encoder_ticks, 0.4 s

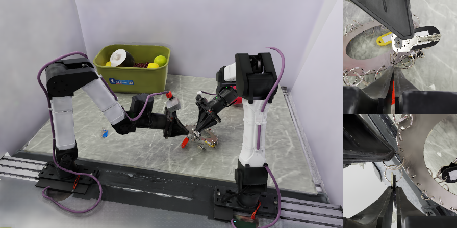R joints 13 115 78 -77 -51 -22, 220 -127 105, -43 70 -57, 19 -55 -81, 4. L joints -55 101 32 56 17 3, 209 -81 94, 28 -94 -21, -96 -29 1, 2. Camera -452 -143 705, 77 14 -62, 17 -98 0
2197,3358,2936,1172,1464,1794,4,1421,3201,2413,2687,2246,2086,2

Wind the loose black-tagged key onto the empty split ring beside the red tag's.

2195,3379,2952,1155,1468,1776,0,1421,3201,2413,2687,2246,2086,0
